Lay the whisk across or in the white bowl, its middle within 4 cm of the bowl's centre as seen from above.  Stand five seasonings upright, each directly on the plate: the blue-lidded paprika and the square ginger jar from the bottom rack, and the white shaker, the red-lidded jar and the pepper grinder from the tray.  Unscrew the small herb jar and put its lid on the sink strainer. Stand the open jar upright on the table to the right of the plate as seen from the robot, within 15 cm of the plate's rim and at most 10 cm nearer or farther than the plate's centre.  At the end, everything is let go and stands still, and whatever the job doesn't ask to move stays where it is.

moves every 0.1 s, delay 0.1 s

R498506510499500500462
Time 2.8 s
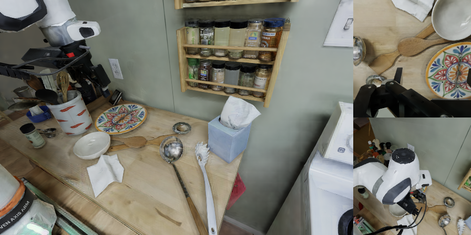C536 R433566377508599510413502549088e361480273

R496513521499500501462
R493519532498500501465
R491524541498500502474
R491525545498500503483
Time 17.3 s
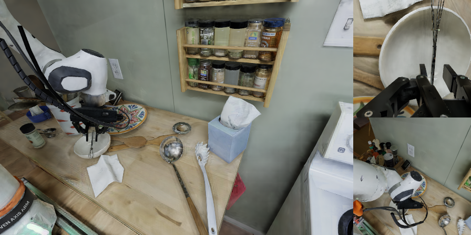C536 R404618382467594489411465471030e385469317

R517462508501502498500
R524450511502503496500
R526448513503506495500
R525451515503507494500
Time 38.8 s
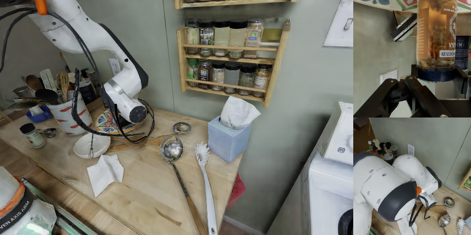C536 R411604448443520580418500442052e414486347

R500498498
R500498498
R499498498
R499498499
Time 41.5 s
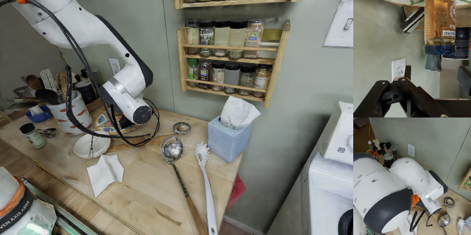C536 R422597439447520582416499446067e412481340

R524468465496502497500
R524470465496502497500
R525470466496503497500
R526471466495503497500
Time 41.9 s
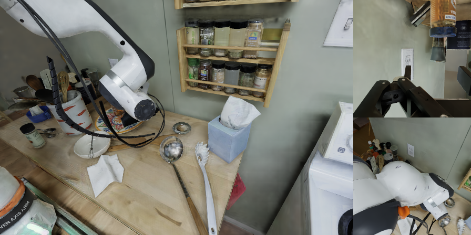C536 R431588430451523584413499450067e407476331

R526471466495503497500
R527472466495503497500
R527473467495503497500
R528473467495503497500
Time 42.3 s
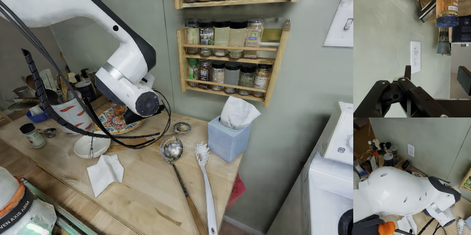C536 R440580422456526586411499454067e402473323

R528474468495503497500
R529474468496503497500
R530473469496503497483
R531473470497502497483
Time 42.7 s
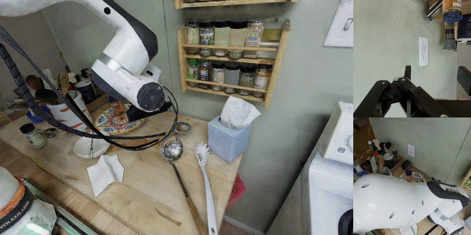C536 R449573414461529587409499459065e398471317

R533473472497502498486
R534473474497502498500
R535474475497501498500
R536475475497501498500
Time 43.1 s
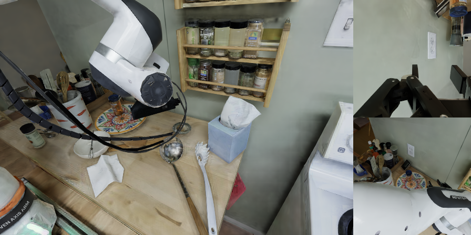C536 R459565407465530589407499463049e395470313

R537475476497501498500
R538476476497501498500
R539476476497501499500
R539477477497501499500
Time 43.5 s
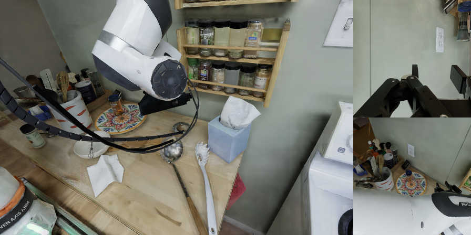C536 R470557401468530590406500467049e396470311

R540479477
R541481478497500499500
R542483479497500499500
R543484479497501500500
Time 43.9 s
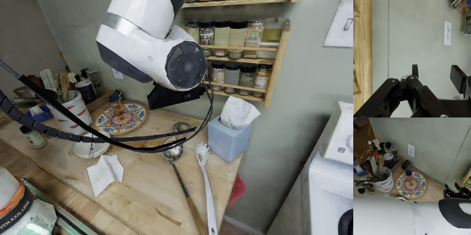C536 R480549395472530591405500470049e397470310

R544484479
R544484478497500500500
R544484478497500499500
R544485478497500499500
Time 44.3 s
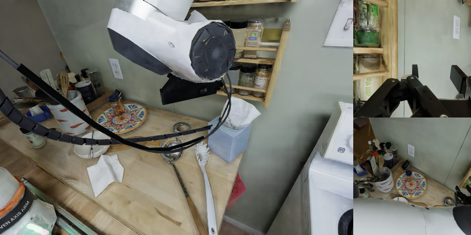C536 R492541389475528592404500474049e401471311

R545486479497500500500
R546486480497500500500
R547487482497501500500
R549487483
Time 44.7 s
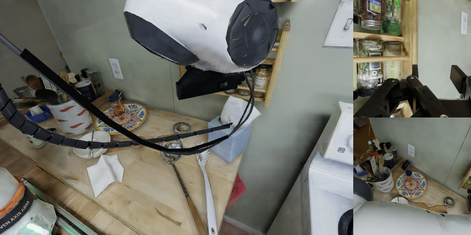C536 R503535383477528593403500476049e407473312

R550486485499501500500
R552486486500501500500
R554487488501502501500
R554488489501502501500
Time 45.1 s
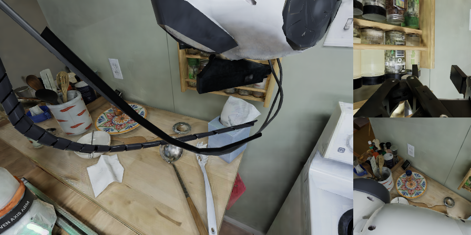C536 R515529378480528594402500479049e414476313

R555489490501502501500
R555489491501501500500
R556490491502501500500
R556491492502501500500
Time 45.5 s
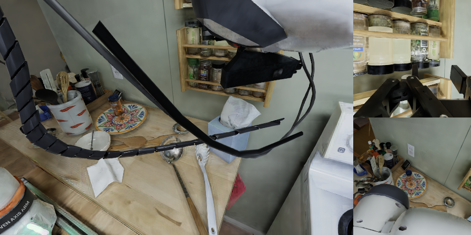C536 R528525375483525595402500483049e424480315

R557492492502501501500
R556493493502501501500
R556493494502501501500
R552494495502500500500
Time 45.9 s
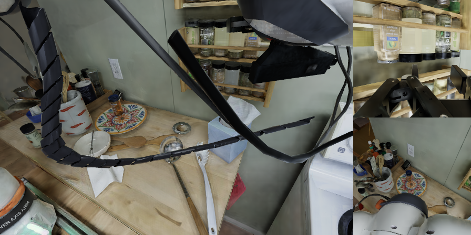C536 R542521373486521597401500486049e434488315

R541496497
R535499503501499500500
R530501508501499500500
R527501511501500500500
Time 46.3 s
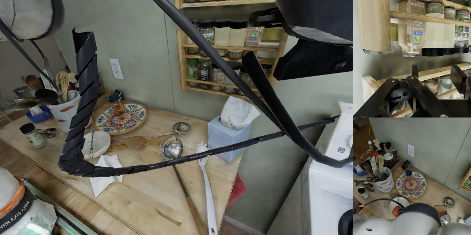C536 R553519372488518598401499488049e443496314

R523501510
R518503510
R515503509
R512504509
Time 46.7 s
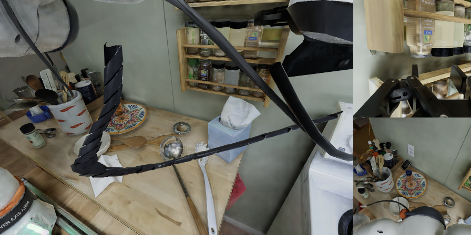C536 R556519375487517598401499487049e446500314

R511504509
R511504510
R510505511
R510505509
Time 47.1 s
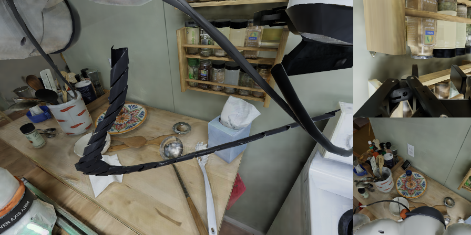C536 R556519377486517598401499486049e447501314

R510504507
R510504505
R510504504
R510504503
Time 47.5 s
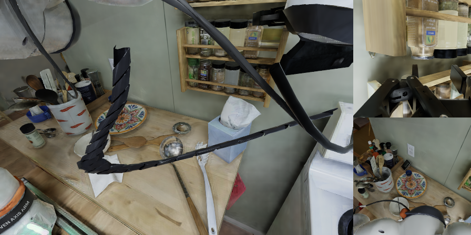C536 R556519378486517598401499486049e447501315

R510504503
R509504503
R506503502
R504501501
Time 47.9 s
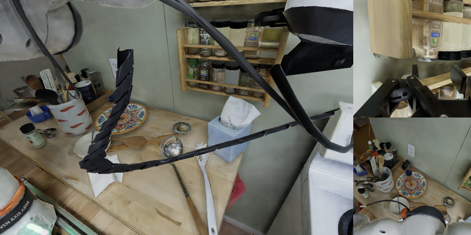C536 R558520379488518598401499488049e447502315

hold
hold
R500499498
R499499498
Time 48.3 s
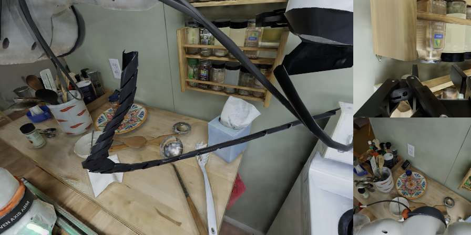C536 R559520380488518598401500488049e448503315

R499500498
hold
hold
hold
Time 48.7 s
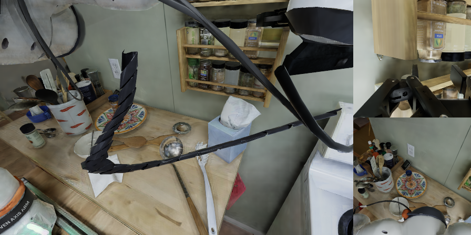C536 R559520379488518598401500488049e448503315

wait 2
R497501508
R496503516
R496504523
R496506525
R497506521
R497505517
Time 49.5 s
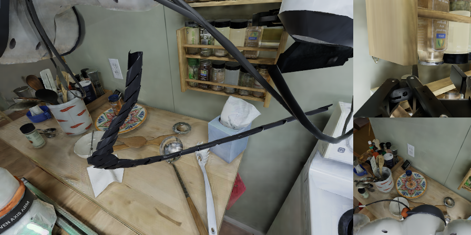C536 R558520385487517598401499487049e448503316

R497504513
R497504511
R498503508
R497503509
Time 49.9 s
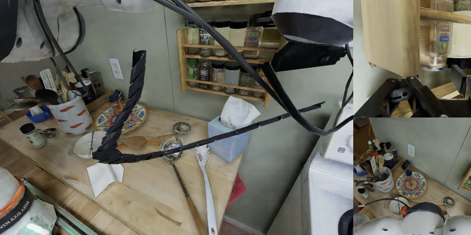C536 R558521389487517598401499487049e448503318

R497503509
R497503511
R497503511
R497502508
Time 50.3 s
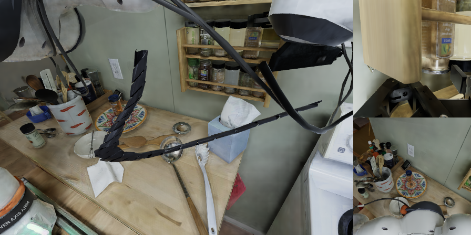C536 R558522391487517598401499487049e448503319

R497501505
R497501503
R497501502
R497501502
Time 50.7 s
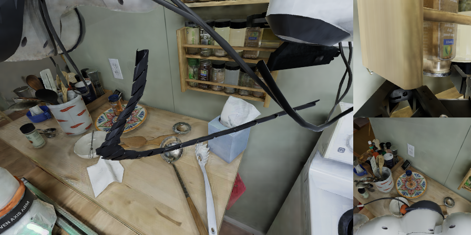C536 R558522392487517598401499487049e448503319

R497500501
R497500500
R497500499
R498501499
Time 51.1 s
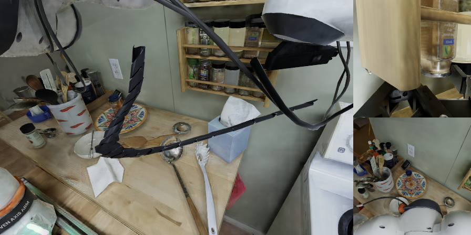C536 R558522393488517598401499488049e447502320

hold
hold
hold
hold
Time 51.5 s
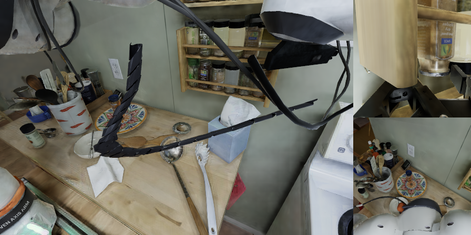C536 R557522392488517598401499488049e446501320

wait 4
R500501500500499500460
R500501500500499500460
R500501500501499500460
R500500500501500500460
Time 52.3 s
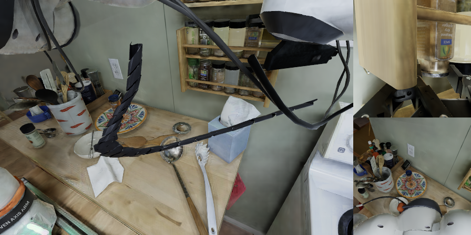C536 R557522393488518598401499488042e446501320

R500500500501500500460
R501500500501500500460
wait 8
R499497495503500499490
R497493491506500497490
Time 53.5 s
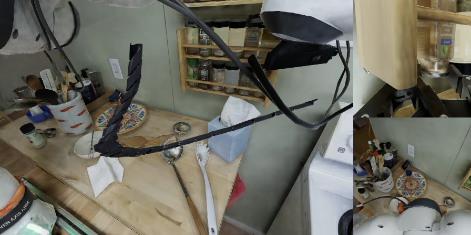C536 R557522393488517598401500488041e446501320

R495490486509500495490
R494487483511500494490
R493485481515500493490
R492483480517501491490
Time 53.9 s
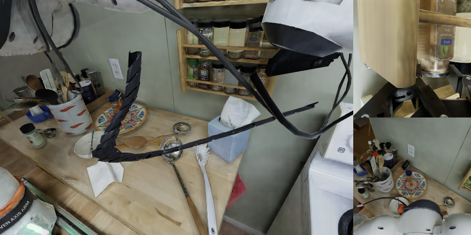C536 R557522390488511599401506487041e446501318

R490482480521501490490
R488482480523501489490
R486482481524501488490
R485483481524501488490
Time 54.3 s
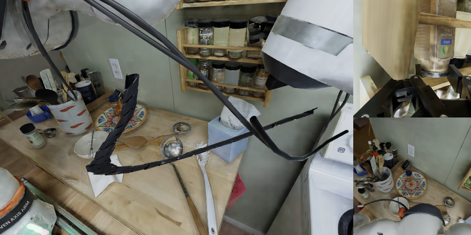C536 R555521384488493599402519489041e447501315

R486483482522501489490
R487483482520500490490
R488481483516500492490
R489479483513500493490
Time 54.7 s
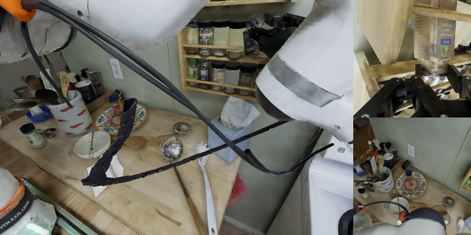C536 R552519379486474595405531495041e448502313

R490476484509500495490
R491475485507500497490
R490474486504500499490
R489474486
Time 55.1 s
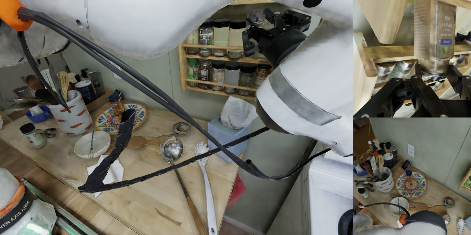C536 R550517375484466593407536497041e448502311

R487475483497501503490
R484476480491501507490
R481478477484500511490
R479480475478500514490
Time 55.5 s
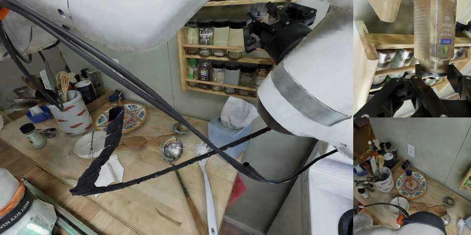C536 R548513370485468594406535497041e446499309

R479486481475500514490
R479492488473499513490
R479499497473497512490
R480505503472496511490
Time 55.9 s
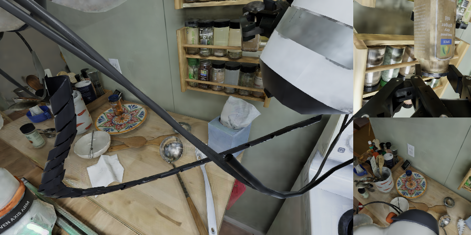C536 R543511364484489598404523487041e439492308

R478510509472496511490
R477513511472495510490
R472515514476496509490
R469515515480497507490
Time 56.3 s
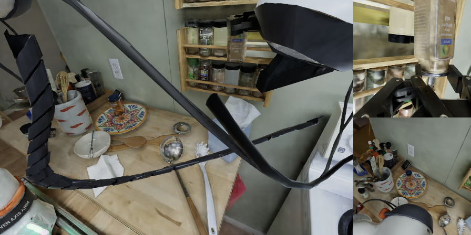C536 R536517366477511597403510476041e435488309

R466516516486498505490
R463516516490499504490
R460516516494500503490
R458516516496501502490
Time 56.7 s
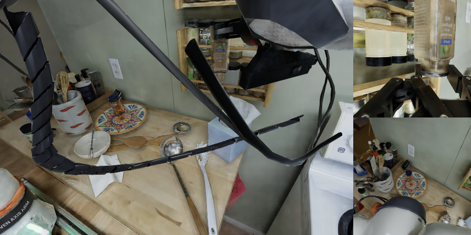C536 R527524372470522593405501469041e431485312

R456516516498501501490
R455516516
R455516516499501500490
R454515517499500499490
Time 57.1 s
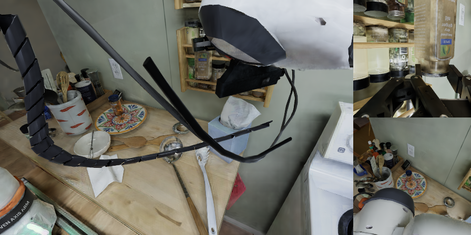C536 R516531378468522592406499467041e425481314

R454515517500500499490
R455515517
R455516517499500499490
R455515516
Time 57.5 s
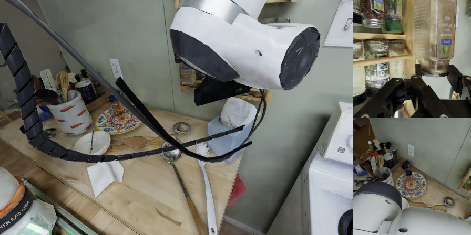C536 R505538384466519592406499465041e419478314

R456515516499500499490
R456515517499500499490
R457515517500500498490
R458514518500500498490
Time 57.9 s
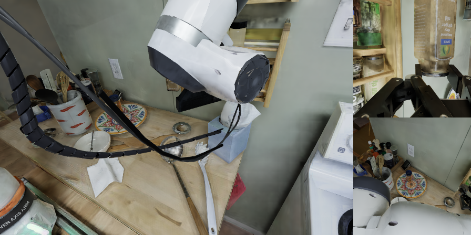C536 R493545390463518591407499463041e414475315

R460513520
R462512521500501499490
R463511522
R464510523501501499490
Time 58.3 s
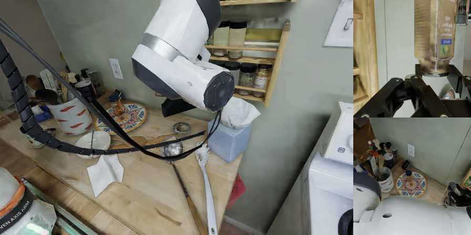C536 R481552396460518590408499460041e410474316

R465510524
R466511524501501499490
R467511525
R467511525500501499490
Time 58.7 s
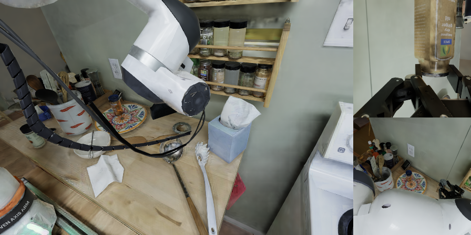C536 R470559403458517589409499458041e408473317

R468511526
R468510526500501498490
R469510527
R470510527500501498490
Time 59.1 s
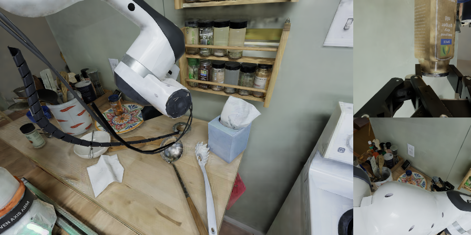C536 R460565412456516589410499456041e407473319

R471511528
R472511528500501499490
R472513529
R473515529499500499490
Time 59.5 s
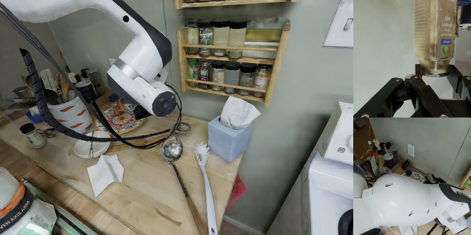C536 R450570420455516588411499455041e406474322

R474516530
R475517531
R476518531500500499490
R476520530
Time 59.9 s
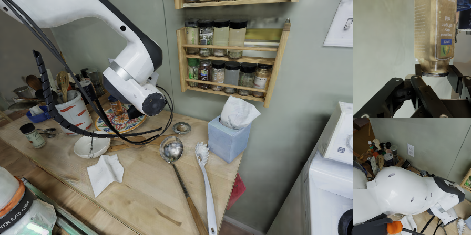C536 R440576429454516587412499453041e406475326

R478523529
R481526529499500499490
R486531526
R493533524
